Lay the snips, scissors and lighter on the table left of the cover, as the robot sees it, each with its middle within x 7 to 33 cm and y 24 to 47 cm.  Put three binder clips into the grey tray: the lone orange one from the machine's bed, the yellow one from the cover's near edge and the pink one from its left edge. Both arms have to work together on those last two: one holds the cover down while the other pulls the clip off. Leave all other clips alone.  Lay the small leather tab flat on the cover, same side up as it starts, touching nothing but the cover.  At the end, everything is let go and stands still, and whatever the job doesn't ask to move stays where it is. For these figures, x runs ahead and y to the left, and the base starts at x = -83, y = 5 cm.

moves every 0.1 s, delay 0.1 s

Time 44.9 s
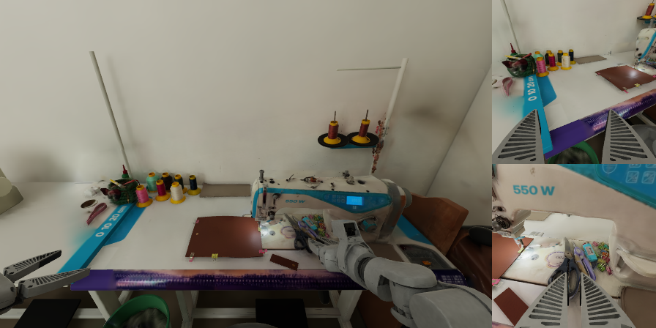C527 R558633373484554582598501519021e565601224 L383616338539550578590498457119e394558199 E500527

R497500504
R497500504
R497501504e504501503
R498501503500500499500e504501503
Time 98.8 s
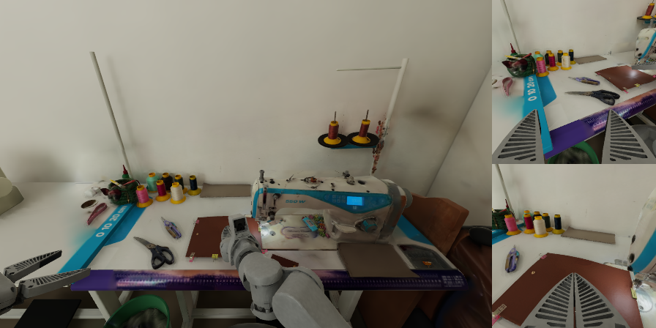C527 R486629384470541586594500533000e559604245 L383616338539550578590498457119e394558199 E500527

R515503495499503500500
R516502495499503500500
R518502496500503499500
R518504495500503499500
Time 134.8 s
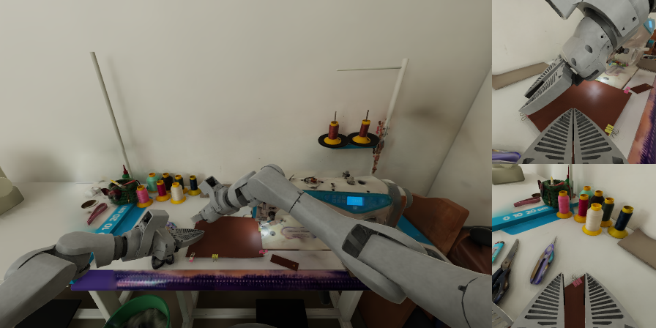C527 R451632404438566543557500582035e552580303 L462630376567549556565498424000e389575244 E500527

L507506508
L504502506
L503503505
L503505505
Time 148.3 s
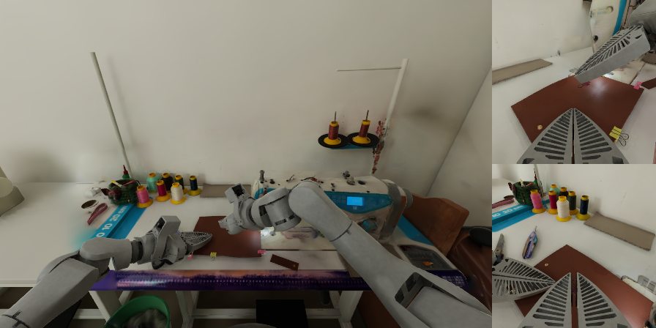C527 R479628391452565559578501563007e568593288 L465638381567547557565499424000e392579250 E500527

R514504490499502500494e521499497 L499505498
R518500496500504499494 L499505498
R516499495500503500494 L499505498
R515502492500503500494e517500495 L499505498
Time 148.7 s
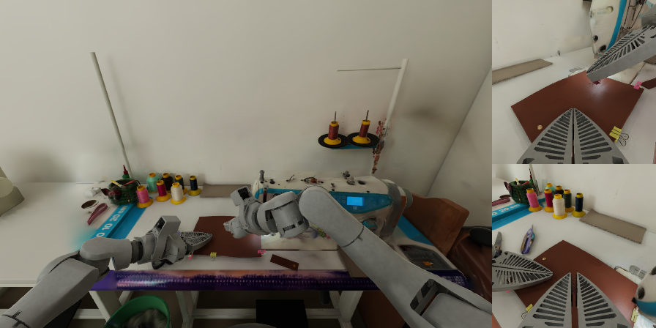C527 R484628388454565560580501560007e573594285 L465638381567547557565499424000e392579250 E500527

R516503491e520498495 L499505498
R517500494500503500494 L499505498
R516500495500504500494 L499505498
R514502493499503500494 L499505498
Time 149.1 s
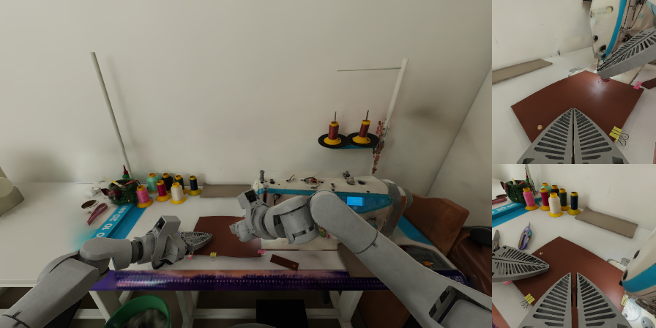C527 R490628385456565562582500557007e579594283 L465638381567547557565499424000e392579250 E500527

R514502492499503500494e516498496 L500505498
R516502493e518497496 L499505498
R517500496500503500494 L499505498
R516500495500504500494 L499505498
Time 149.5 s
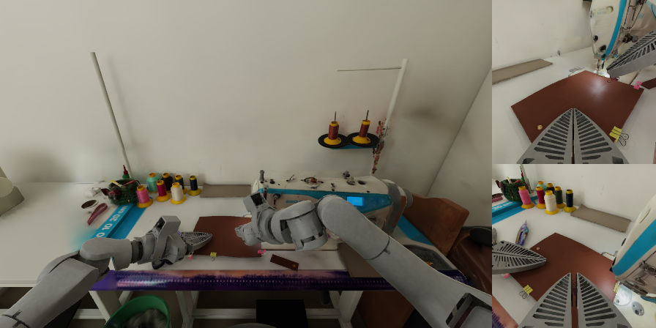C527 R496628382458565563584501555007e583594280 L465638381567547557565499424000e392579250 E500527

R515501493499503500494 L499505498
R515501493499503500494e514498492 L499505498
R517502494500503500494e515498492 L499505498
R516502494500503500494 L499505498
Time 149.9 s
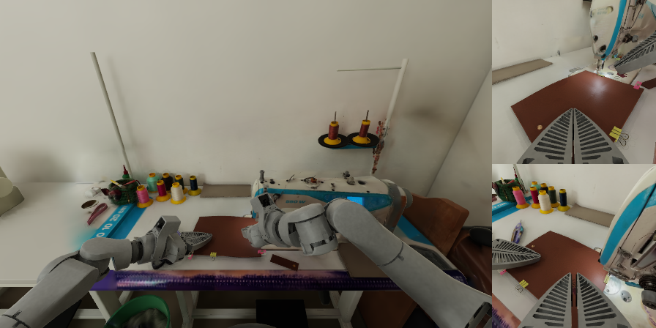C527 R501628380461565565586501551007e586594277 L465638381567547557565499424000e392579250 E500527

R516501494500503500494 L499505498
R515501495499503500494 L499505498
R516502495499504500494 L499505498
R516501495500504500494 L499505498
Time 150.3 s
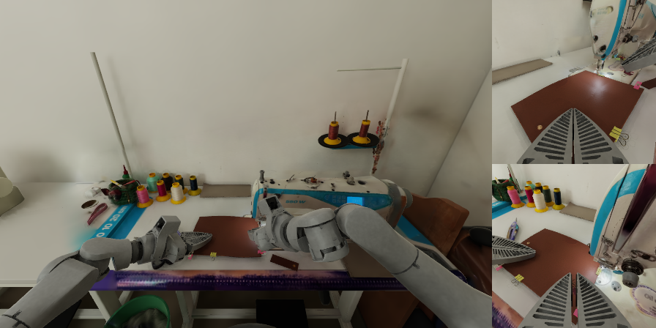C527 R507627378464565566588501548007e590594273 L465638381567547557565499424000e392579250 E500527

R515501494500503500494 L499505498
R516502494499503500494 L499505498
R517502495499503500494 L499505498
R516501495500503500494 L499505498
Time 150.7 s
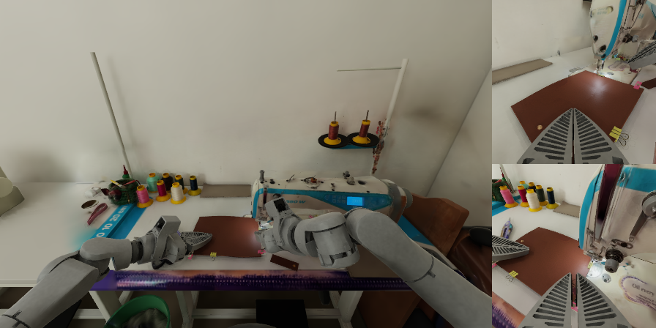C527 R513627376466565568590501544007e593594269 L465638381567547557565499424000e392579250 E500527

R515501495500503500494 L499505498
R516502495499504500494 L499505498
R517502496499504500494 L499505498
R516502496500503500494 L499505498
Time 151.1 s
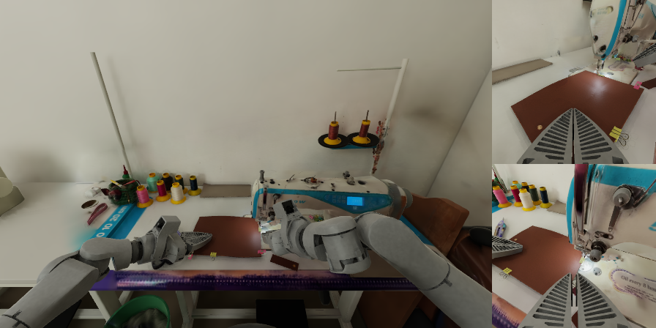C527 R518627374469565569591501541007e596593266 L465638381567547557565499424000e392579250 E500527

R516502496500503500494 L499505498
R516501496499503500494 L499505498
R517501496499503500494 L499505498
R516501496500503500494 L499505498
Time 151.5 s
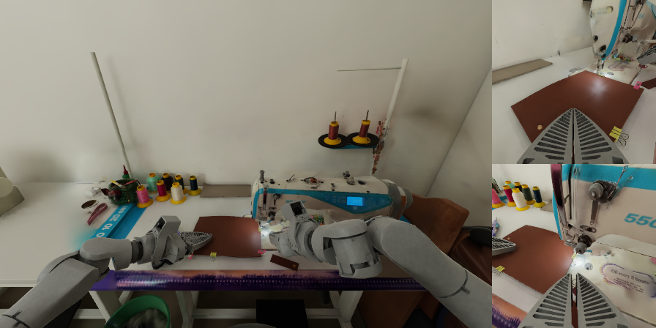C527 R525627373472565570593501537007e599592262 L465638381567547557565499424000e392579250 E500527

R515502496500503500494e502501487 L499505498
R516502497500503500494e501502488 L499505498
R515503495499503500494 L499505498
R515503495499503500494 L499505498
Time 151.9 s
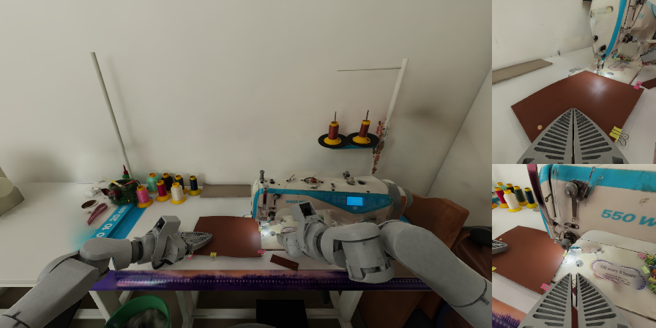C527 R531627372475565572594501533007e601592257 L465638381567547557565499424000e392579250 E500527

R516503496499503500494 L499505498
R516502496499503500494 L499505498
R515502495499503500494 L499505498
R514502496500503500494e500501488 L499505498
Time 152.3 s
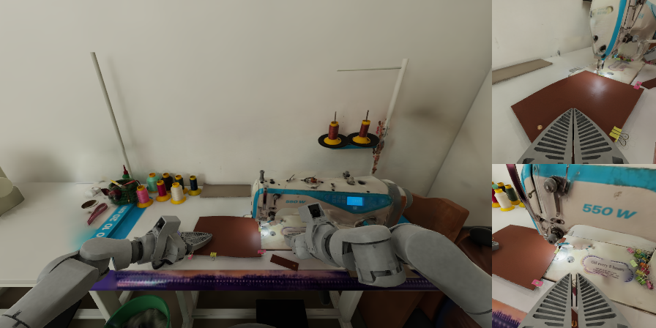C527 R537627371477565572596501529007e602591254 L465638381567547557565499424000e392579250 E500527

R515502496500503500494e499502488 L499505498
R514503495499503500494 L499505498
R515503496499503500494 L499505498
R515502496499503500494 L499505498
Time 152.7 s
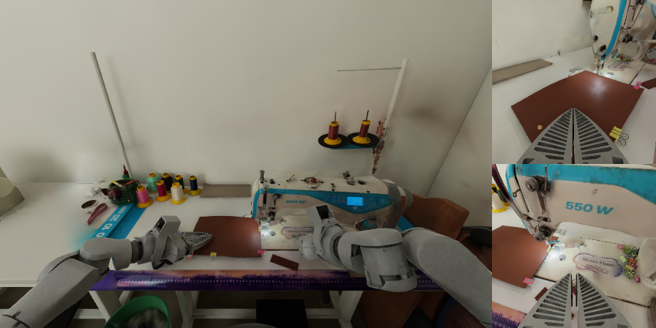C527 R543627371481565573597501525007e603591250 L465638381567547557565499424000e392579250 E500527

R515502495499503500494 L499505498
R515502496499503500494 L499505498
R515502496500503500494 L499505498
R514501496500503500494e499501488 L499505498
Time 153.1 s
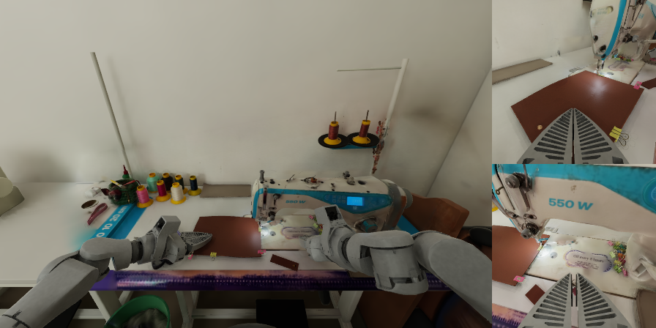C527 R549627369483565574598501521007e604590247 L465638381567547557565499424000e392579250 E500527

R515502496499503500494e497502489 L499505498
R515502496499503500494 L499505498
R515503496 L499505498
R513503495499502500494 L499505498
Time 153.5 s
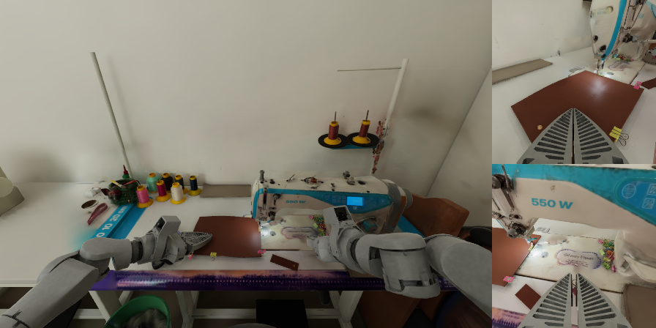C527 R554627369486565574598501518006e604590243 L465638381567547557565499424000e392579250 E500527

R516502496500503500494 L499505498
R516501497500504500494 L499505498
R516502496500504500494e496502490 L499505498
R515501497500503500494e495503491 L499505498
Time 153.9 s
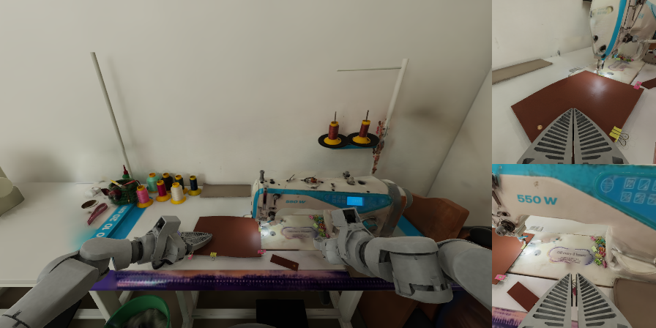C527 R561627368490565575599501512006e605589239 L465638381567547557565499424000e392579250 E500527

R514502496499502500494 L499505498
R515502496499503500494 L499505498
R514503496499503500494 L499505498
R514503495499503500494 L499505498
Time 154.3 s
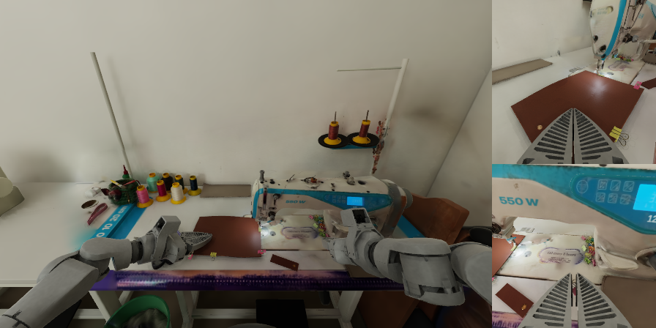C527 R566627367493565576600501509006e604589236 L465638381567547557565499424000e392579250 E500527

R515502496499503500494 L499505498
R514501496500503501494 L499505498
R514501496500503501494e494502491 L499505498
R514502497500503500494e494503493 L499505498
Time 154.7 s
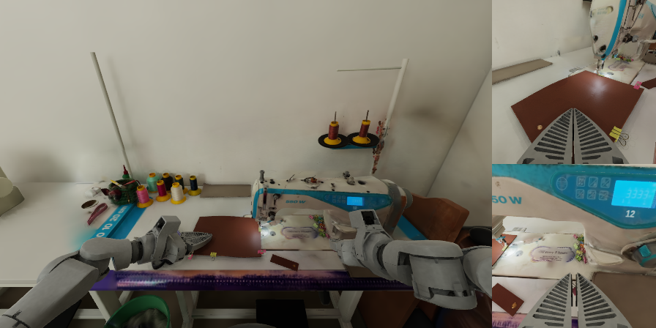C527 R572627366496565576600501505006e604589234 L465638381567547557565499424000e392579250 E500527

R514502497499503500494 L499505498
R516502497 L499505498
R516503496499503500494 L499505498
R516504495499503500494 L499505498
